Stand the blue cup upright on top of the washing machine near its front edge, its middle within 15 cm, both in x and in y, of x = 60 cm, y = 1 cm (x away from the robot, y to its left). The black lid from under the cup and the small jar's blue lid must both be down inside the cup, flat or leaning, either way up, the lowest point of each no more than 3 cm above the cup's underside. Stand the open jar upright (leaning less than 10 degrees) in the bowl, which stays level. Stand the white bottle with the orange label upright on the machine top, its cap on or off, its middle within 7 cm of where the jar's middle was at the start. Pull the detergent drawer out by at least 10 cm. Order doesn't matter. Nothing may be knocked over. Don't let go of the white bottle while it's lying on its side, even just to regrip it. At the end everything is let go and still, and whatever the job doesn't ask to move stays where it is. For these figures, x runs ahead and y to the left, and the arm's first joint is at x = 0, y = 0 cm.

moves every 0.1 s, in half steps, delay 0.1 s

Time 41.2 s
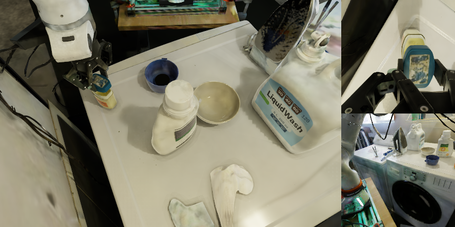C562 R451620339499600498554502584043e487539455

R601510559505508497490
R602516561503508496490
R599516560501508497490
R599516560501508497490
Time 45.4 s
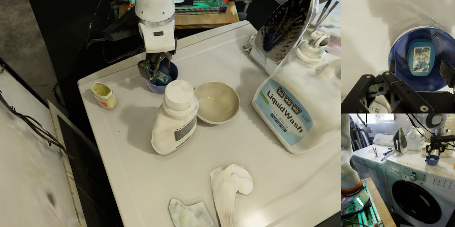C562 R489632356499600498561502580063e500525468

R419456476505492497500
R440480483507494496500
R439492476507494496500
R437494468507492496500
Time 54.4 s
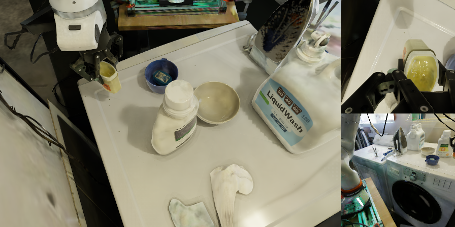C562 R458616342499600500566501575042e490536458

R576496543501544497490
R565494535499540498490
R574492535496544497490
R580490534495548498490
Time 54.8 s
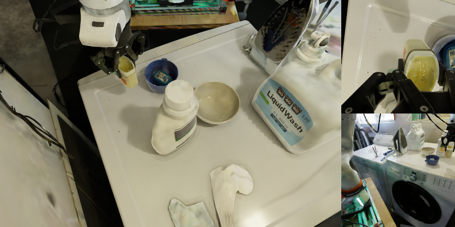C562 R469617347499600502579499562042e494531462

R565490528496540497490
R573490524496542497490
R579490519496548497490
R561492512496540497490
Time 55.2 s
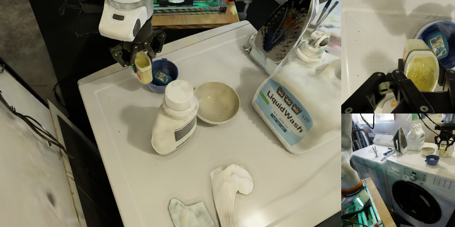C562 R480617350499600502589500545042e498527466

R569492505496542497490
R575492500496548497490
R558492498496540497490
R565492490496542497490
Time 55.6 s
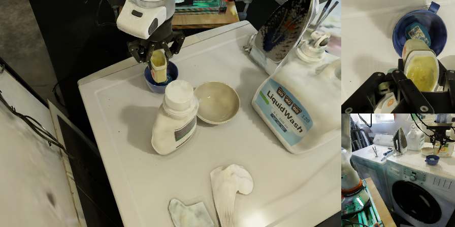C562 R491618351499600502596500527042e502525467

R571490484496546497490
R555490484496540497490
R564490472496542497490
R567490461496544497490
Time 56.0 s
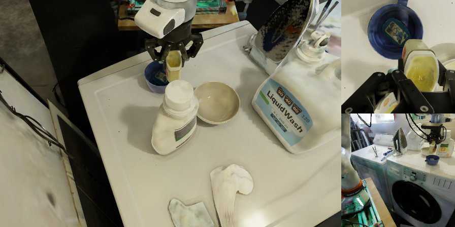C562 R502618351499600502600501508042e505525467

R556490460496538497490
R563494449496540497490
R566498441499544498490
R556500444499540498490
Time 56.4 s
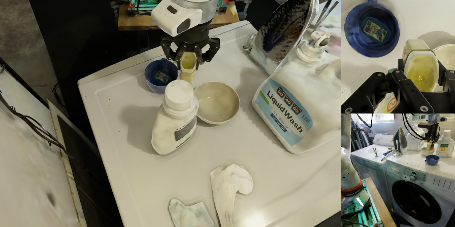C562 R511617347500600500599500490042e508527465

R563500440501542497490
R566500441504546498490
R556496449504540498490
R561510448504540500490
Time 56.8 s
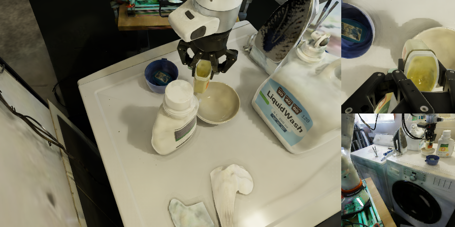C562 R521617341500600498596499470042e510531460

R562526448504544500490
R547548456504534500490
R529562466504522500490
R514562476503512501490
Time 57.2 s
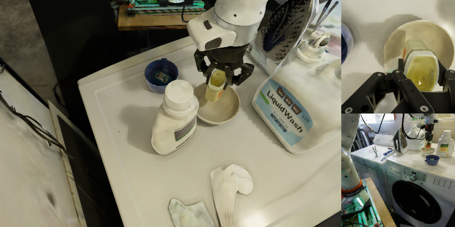C562 R530622336500600499589499455042e514536455

R504554477500508500490
R502538478497506499490
R501530481
R501524486
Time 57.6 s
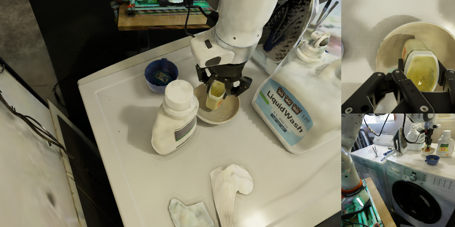C562 R531630335500600501588500453042e514540451

R502520487
R501520490
R501520490
R501522490
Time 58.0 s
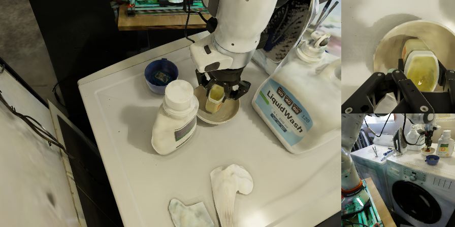C562 R531633334500600500588500453042e515541450

R501520493
R501514493
R501508493
R500502491
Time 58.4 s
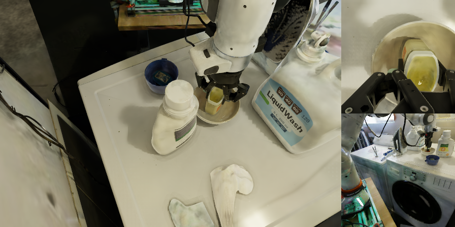C562 R531636334500600500588500453042e515542450

R501502493
R502502492
R503504494
R504504495
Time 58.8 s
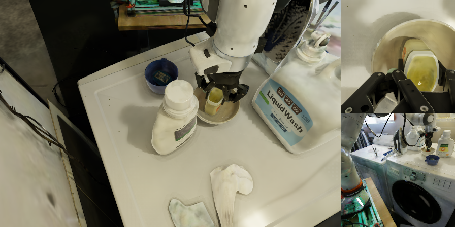C562 R531636334500600500587500451042e515542450

R503502496
R503502496
R503502496
R503502496
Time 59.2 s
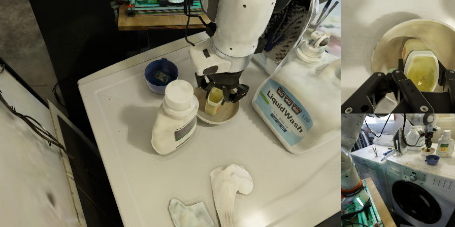C562 R531636333500600499587500451042e515542450

R503502496
hold
hold
hold
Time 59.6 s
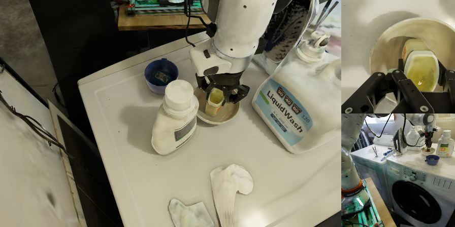C562 R531636333500600499587499451042e515542450

hold
R499502503
R499502503
R499498503503500501540
R499496503503500501540
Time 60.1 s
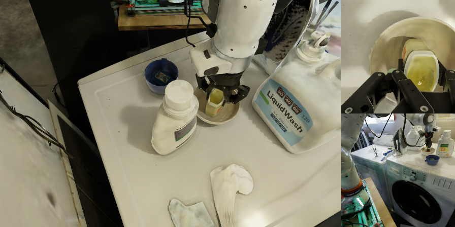C562 R531636333500600499587499451042e515542450

R499472503503500501540
R498446505503500501534
R498398505503500501526
R498362508503500501517
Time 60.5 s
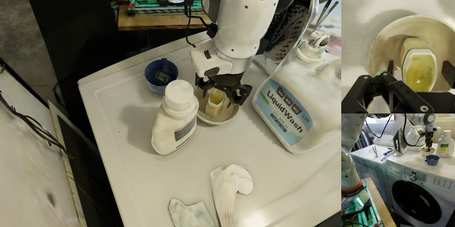C562 R531634332500600499587499451072e516543449

R494334510503500501508
R492320511
R479322503502490499500
R467330493502482499500
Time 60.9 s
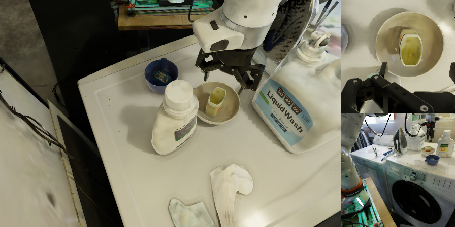C562 R531613331500600499587499451084e515541450

R446356477493468499500
R430378461486460499500
R419410448480454502500
R414426447477454504500
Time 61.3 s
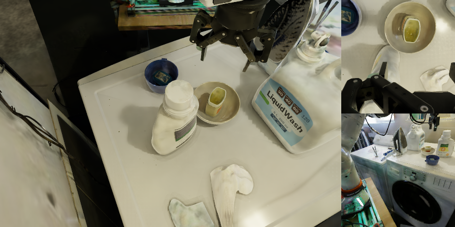C562 R525591328501600494593497463084e514542449

R416448446478456505500
R422462445478460505500
R431472449481466506500
R448480460484474504500
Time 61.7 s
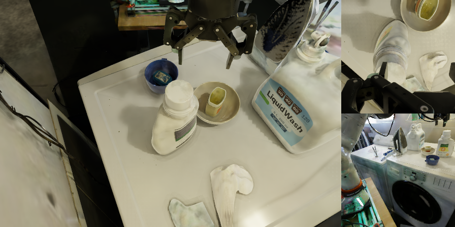C562 R514584320500599484599497483084e510544448

R459492468489480504500
R468498474490482503500
R471502477492484502500
R473502480493486504500
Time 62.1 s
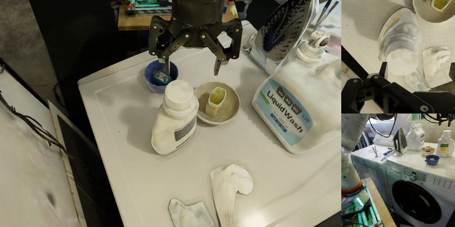C562 R508585316500598480600498492084e508546447

R473500483495488503500
R475498484495490503500
R476496486495490503500
R475494484492490502500
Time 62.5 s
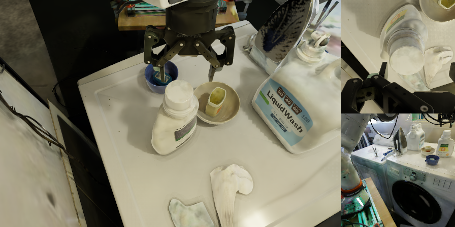C562 R506587314500598479600499497084e507547446

R476494486494492501500
R479490491495494503500
R484488495496494502500
R488486495496496502500
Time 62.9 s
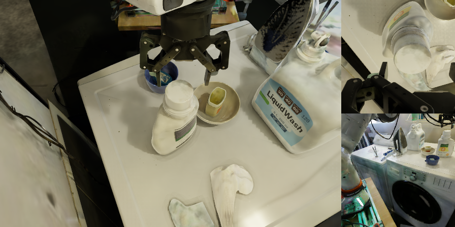C562 R504589313500597478600500499084e506548445

R489484497496496502500
R487484498
R487486498
R487486498
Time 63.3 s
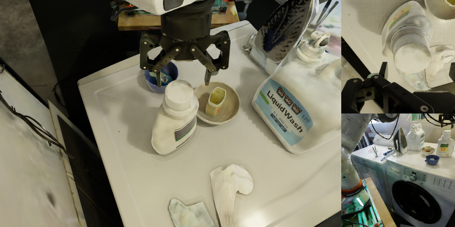C562 R504588312500597477600500500084e506548445

R488490500
R494494501
hold
hold
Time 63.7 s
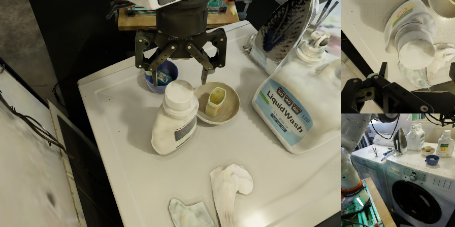C562 R503587312500597476600500501084e505548445

hold
hold
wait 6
R499520503
R501536502
